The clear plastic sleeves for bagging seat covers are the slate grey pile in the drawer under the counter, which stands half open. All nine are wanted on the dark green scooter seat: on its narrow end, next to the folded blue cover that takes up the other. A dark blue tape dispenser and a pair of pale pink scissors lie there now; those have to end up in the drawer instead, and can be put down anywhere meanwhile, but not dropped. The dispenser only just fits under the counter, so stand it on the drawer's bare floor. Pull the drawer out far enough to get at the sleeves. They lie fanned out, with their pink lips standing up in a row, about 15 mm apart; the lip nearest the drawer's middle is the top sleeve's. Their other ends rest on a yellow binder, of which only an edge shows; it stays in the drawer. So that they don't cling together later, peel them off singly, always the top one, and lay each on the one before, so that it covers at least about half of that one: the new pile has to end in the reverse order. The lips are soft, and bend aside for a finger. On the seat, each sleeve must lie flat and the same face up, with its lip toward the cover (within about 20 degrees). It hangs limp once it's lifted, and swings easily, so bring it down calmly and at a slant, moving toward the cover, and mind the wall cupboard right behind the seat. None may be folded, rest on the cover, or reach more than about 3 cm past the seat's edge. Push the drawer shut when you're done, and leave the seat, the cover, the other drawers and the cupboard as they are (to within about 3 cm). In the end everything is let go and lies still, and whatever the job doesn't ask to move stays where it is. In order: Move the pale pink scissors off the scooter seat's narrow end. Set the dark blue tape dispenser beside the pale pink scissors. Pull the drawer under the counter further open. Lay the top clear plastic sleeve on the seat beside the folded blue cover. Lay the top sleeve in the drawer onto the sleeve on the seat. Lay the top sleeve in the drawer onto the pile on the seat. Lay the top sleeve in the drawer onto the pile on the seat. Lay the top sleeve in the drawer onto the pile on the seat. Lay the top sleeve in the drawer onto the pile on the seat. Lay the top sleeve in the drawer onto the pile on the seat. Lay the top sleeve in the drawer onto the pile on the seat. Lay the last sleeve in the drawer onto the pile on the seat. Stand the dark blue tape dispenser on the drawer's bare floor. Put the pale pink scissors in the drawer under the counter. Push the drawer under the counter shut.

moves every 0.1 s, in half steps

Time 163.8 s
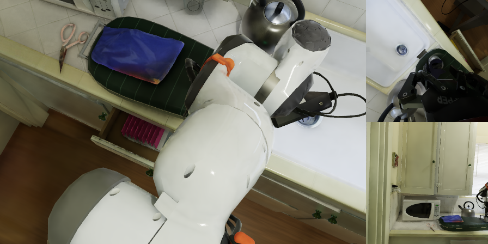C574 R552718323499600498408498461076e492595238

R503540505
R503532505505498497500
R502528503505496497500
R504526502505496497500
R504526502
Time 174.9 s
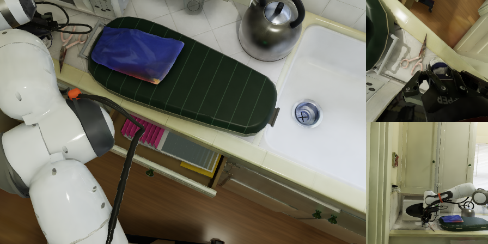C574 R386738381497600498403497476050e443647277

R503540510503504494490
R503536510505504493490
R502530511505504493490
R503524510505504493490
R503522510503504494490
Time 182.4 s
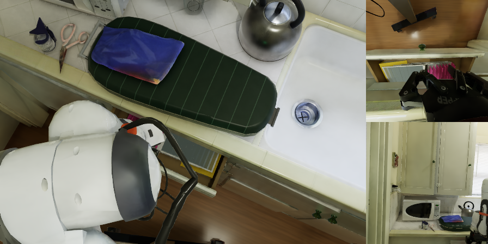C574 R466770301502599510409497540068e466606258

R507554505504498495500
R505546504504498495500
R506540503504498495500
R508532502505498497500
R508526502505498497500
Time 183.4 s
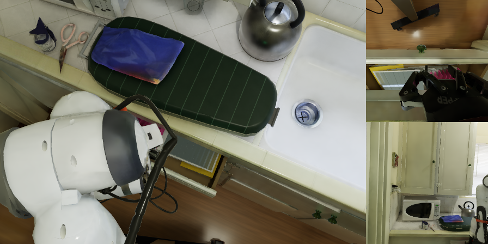C574 R466782302504599511408500539068e461616267

R506504499
R506500499
R506500499
R507500496
R506500494
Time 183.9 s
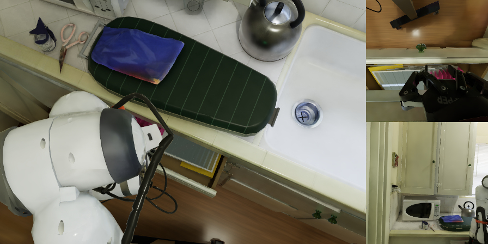C574 R466782303505599512408500540068e460617268

R505498493
R503498494
R502496496
hold
hold
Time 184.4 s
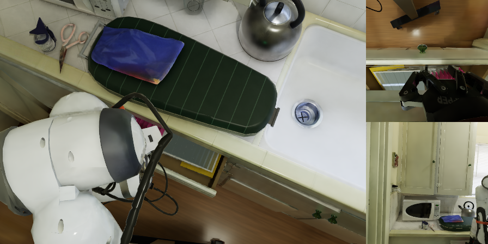C574 R467782302505599513408500540068e460618268

hold
hold
hold
hold
hold
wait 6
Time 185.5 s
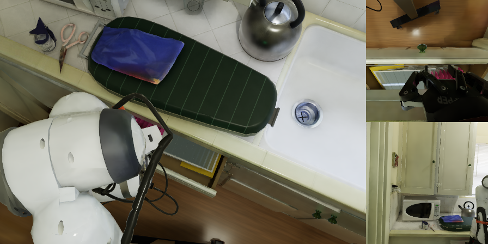C574 R467782302505599513408500539068e460617268

R493500483497500499460
R486502469496500500460
R476502447492500502460
R467500431491500505469
R459500418490500506478
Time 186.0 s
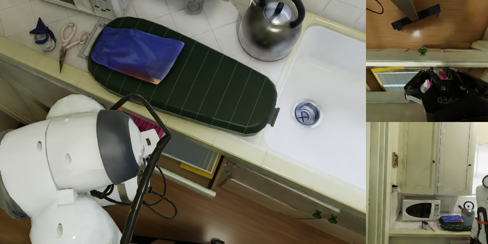C574 R465782298505599512408500538033e459616267

R457502400485502506487
R467504413487502505500
R468506414487504505500
R472504424489504504500
R469504432490504503500
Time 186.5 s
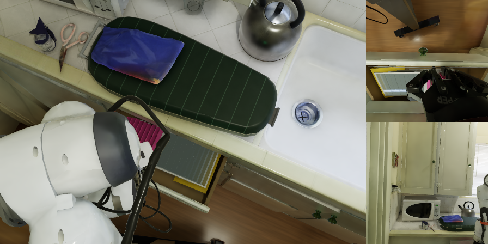C574 R460782286502600506407500537025e459615265

R476504447492504502500
R477504453493504504500
R479502457495506503500
R478502459495506503500
R479502461495504503500
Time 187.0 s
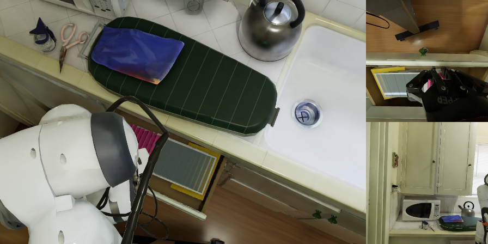C574 R458782280502600503407500537025e458614265

R479502461495504503500
R479502461495504503500
R479502461495504503500
R481502464495504503500
R483502471497504502500
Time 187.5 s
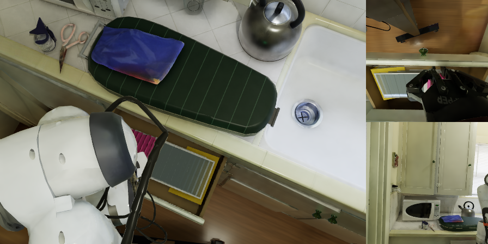C574 R456782277501600501407500537025e458614265

R486502476497506502500
R486502480497506502500
R487502482
R487502482
R488502484
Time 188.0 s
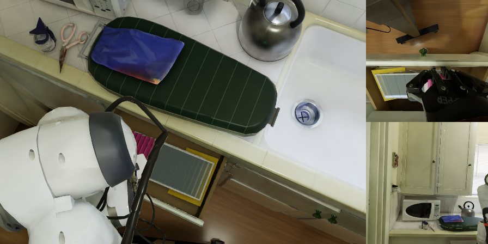C574 R456782275501600500408500539025e458614264

R488502488
R491502493
R496502500
R498502504
R500502507
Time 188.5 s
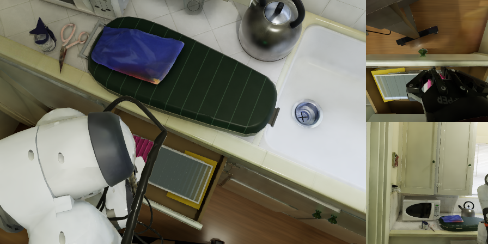C574 R455782273500600499408500540025e457614264

R500502507
R500502507
R500502507
R500502507
R501502506
R501502506
R503502505
R502502503
R505488504
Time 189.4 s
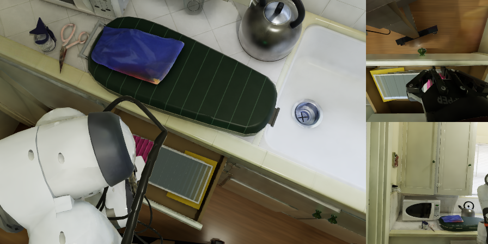C574 R454782274500600500408500540025e458614264

R505474504
R514446515
R522420526
R543422542500496500500
R557432550502494499500
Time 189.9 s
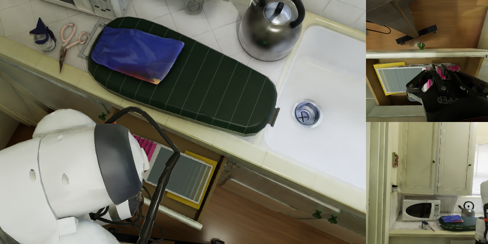C574 R456775280499600500408500540025e462607259

R564452546502492499500
R550472526499492498500
R541486522499492498500
R532494523499492498500
R529496525499492498500
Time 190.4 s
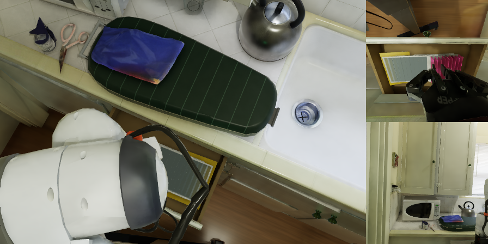C574 R464771286499600501408499539025e469603255

R528498523499492498500
R527498522497492499500
R525500518497492499500
R522500515497494499500
R520502514499494498500
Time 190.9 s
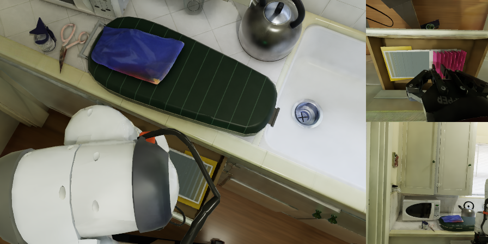C574 R468770290500600501408499538025e472603255

R516502511499494498500
R512504509497492499500
R510504506497494499500
R509504504497494499500
R505504501497494499500
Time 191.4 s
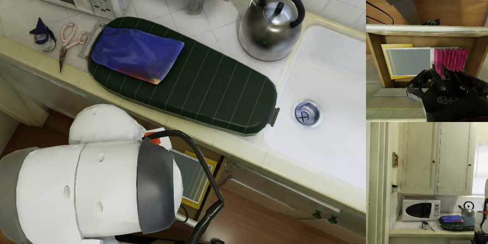C574 R470770291500600501407500538025e473603255

R502504499497494499500
R502504499499494498500
R502504499499494498500
R502504499
R502504499
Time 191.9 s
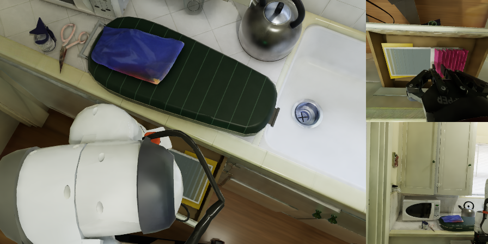C574 R470770291500600500407500536025e473603255

hold
hold
hold
hold
hold
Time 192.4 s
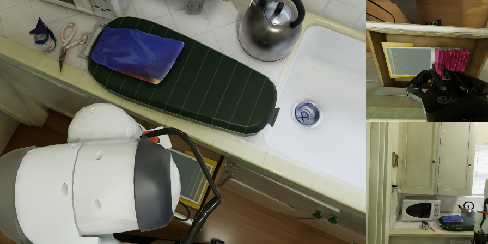C574 R470771291501600500406501535025e472604256

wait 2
R500514500
R498526501
R498538501
R497544502
R496542505
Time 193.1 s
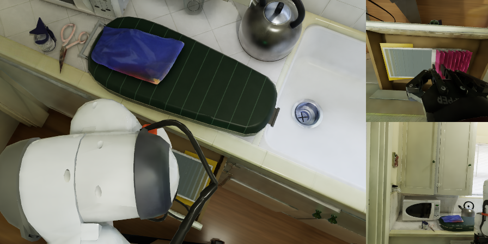C574 R470775291501600498406501534025e472607260

R496538505
R497532506
R497526506
R497524506
R497522506
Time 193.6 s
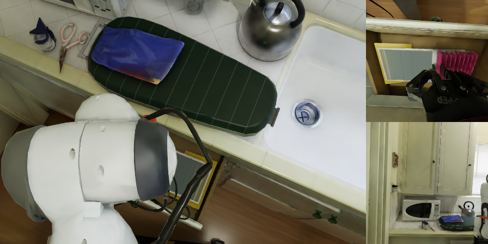C574 R470780290501600498406501534025e471612265

R497518506
R497512506
R497506506
R497502506
R496500505504504502500
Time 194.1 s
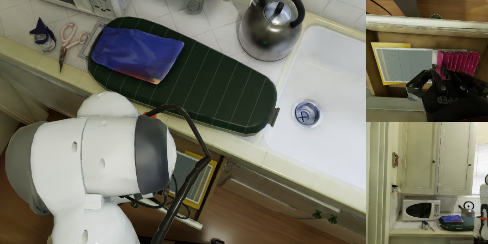C574 R470782291501600499406501534025e471614267

R497500502
hold
hold
R496500498
R496498498
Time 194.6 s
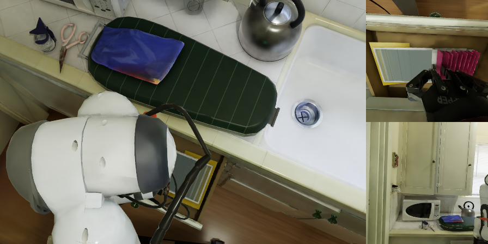C574 R470782292501600500406501535025e471614267

R496498498
hold
hold
hold
hold
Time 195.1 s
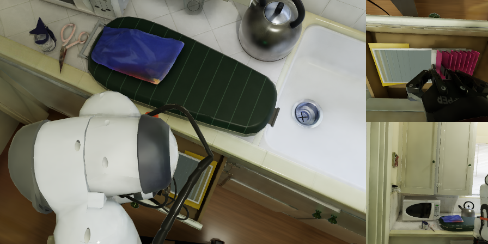C574 R470782291500600500407500536025e471614267

hold
hold
R500498500500498500475
R500498500500498500475
R500498500500498500477
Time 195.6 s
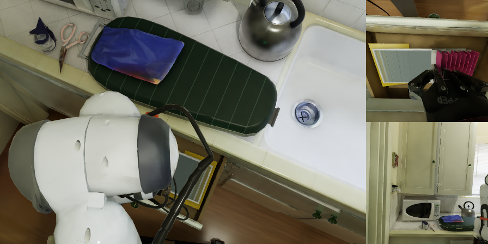C574 R470782291500600500407500536009e471614267

R500498500500498500486
hold
hold
hold
hold
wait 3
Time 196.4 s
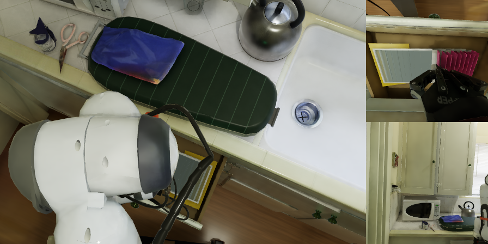C574 R470782291500600500406500535003e471614267

hold
hold
hold
hold
hold
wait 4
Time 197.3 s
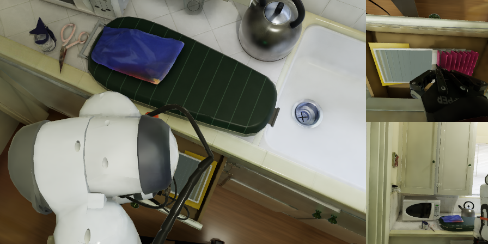C574 R470782291500600500406500535003e472613266

R506482499
R510462497
R521424492
R532392488
R542372485
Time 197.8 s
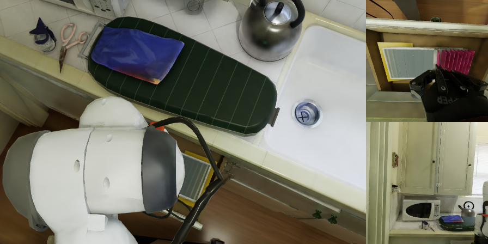C574 R472774291500600500406500535003e474606258

R549360481
R551360477
R552362474
R554364473501502497497
R549366473
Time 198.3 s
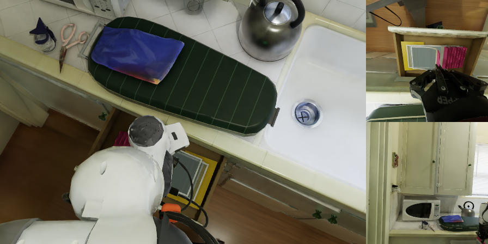C574 R482751289500600499406500535003e478591229

R546368475
R542368477
R543368479
R544368481
R544368481504504502497
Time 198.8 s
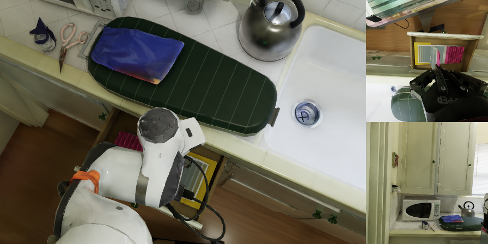C574 R492728285501600498406502535003e471588199

R544370484504504502497
R546368487
R549368492
R550366494
R549366497
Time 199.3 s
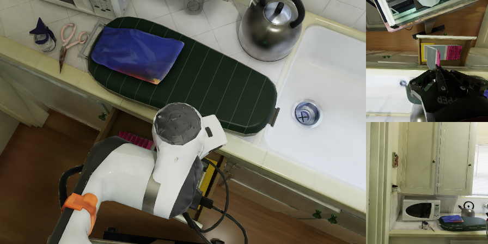C574 R501706281501600499407502537003e465593177

R553370499
R556372504
R565378513
R575384521
R585400534
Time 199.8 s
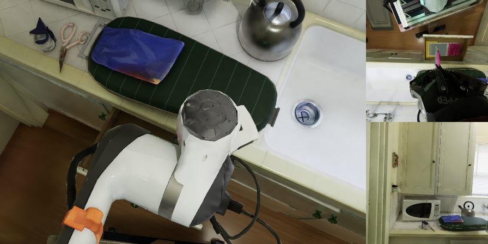C574 R512685280502600502407501537003e464596171

R594412545
R593436556496500505497
R594454565494500506497
R580470562493500504497
R579482567491500505497
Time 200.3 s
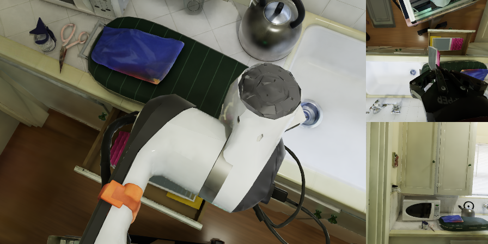C574 R527675286502600503407501537003e468592179

R581488571493498504497
R574490568495498503497
R579492572
R585496578
R576496574
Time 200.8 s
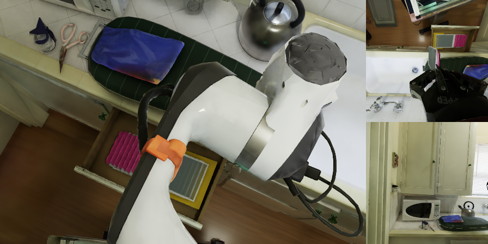C574 R539674293501600501407501537003e475588192

R580500581
R583500586
R575500584
R574504591
R572508599
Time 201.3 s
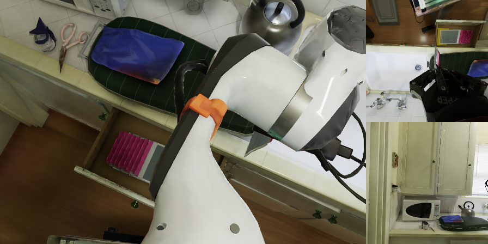C574 R552673301502600499407502537003e481587205

R563508595
R536522604
R509534613
R491538612
R464542605
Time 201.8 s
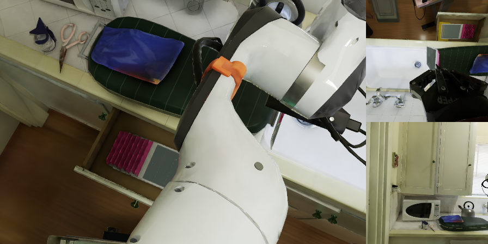C574 R556678313501600499407502536003e486588217

R444542593
R430542585
R421546579504504502497
R417552572504506502497
R417558567504506502497
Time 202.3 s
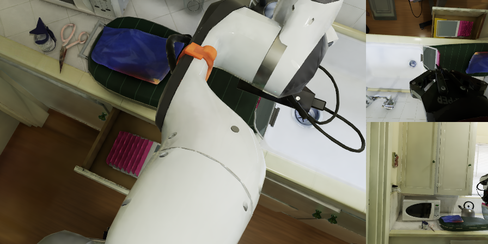C574 R545685323501600498406502535003e486589223

R417564565504506502497
R418568562505506504497
R420570561505506504497
R439554550505506504497
R439556550504506502497
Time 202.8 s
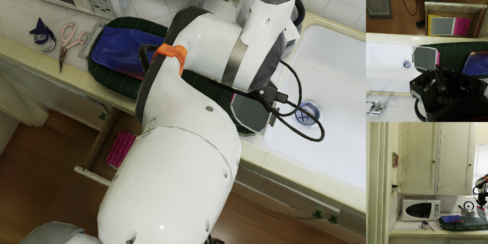C574 R532695329501600498406502535003e485590226

R435560552504506502497
R426568555504506502497
R436558549502506503497
R434562550502506503497
R433566551503506505497
